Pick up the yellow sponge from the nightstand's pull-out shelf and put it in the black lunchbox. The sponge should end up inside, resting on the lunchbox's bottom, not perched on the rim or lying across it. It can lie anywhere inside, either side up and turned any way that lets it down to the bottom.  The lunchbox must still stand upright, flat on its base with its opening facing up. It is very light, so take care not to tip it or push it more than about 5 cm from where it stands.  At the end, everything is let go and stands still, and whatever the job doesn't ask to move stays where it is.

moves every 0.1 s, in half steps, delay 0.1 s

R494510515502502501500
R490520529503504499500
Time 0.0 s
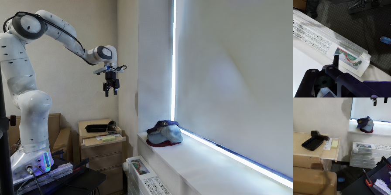C507 R440526501505596473423521560088e363440427

R477542563506510501500
R464564593511514502500
R455584620512518503500
R451596631512520503500
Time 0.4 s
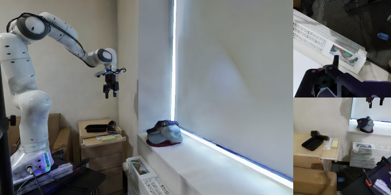C507 R437532509505597476425519563088e365440431

R451604636512522503500
R452606637512524503500
R455608636514524504500
R459608638514524504500
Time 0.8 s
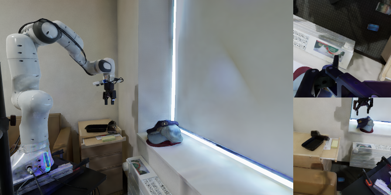C507 R430548528502598483431514571088e370442442

R460610636514524504500
R461612635514524504500
R462618633514524504500
R463622631514524504500
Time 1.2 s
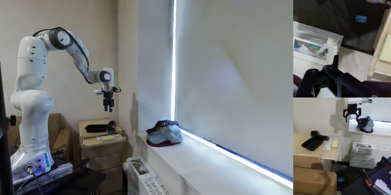C507 R423565547500600491438508578088e376446456

R463626627513526505500
R464630625513526505500
R468632618511524504500
R471632613512524503500
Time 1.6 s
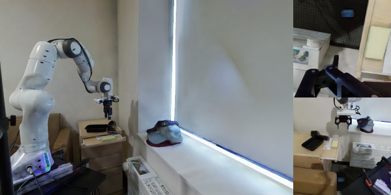C507 R417585563498600498447501585088e382455470

R476620600512520503500
R480606586510518503500
R487578566508516502500
R492554553506512501500
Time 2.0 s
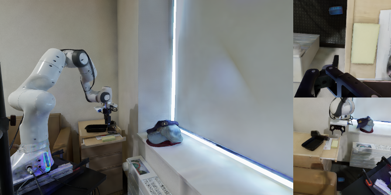C507 R412603575498600504454496589088e385466483

R498526538504510500500
R501508526503508502500
R501498519502506501500
R501496514
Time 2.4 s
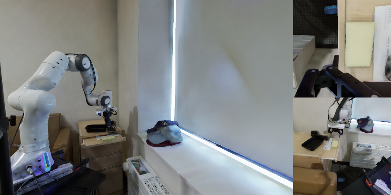C507 R412609580497600506457494590088e386471487

R500496512
R499498509
R499500506
R500502504
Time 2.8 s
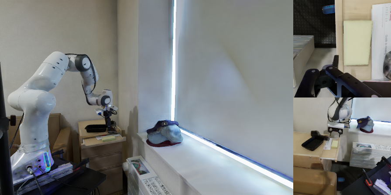C507 R412608581497600506458493590088e386471487

hold
hold
hold
hold
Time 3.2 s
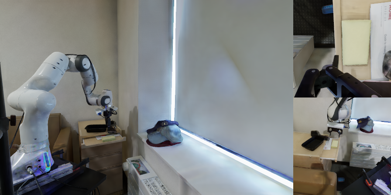C507 R412608582497600507459493591088e386471488

R500498496
R499498497
hold
hold
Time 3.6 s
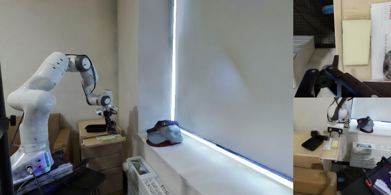C507 R412608581497600506459493591088e386471488

hold
R491512492
R482526487
R474562485500496500500
R470594485500494500500
R476608493503494499500
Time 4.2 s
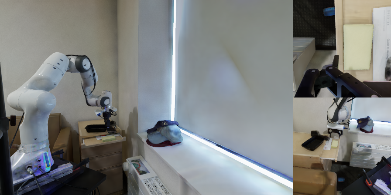C507 R410612580496600504458495591088e386473489

R485612498505494499500
R494596506505496499500
R502580513506496497500
R506556517505496496500
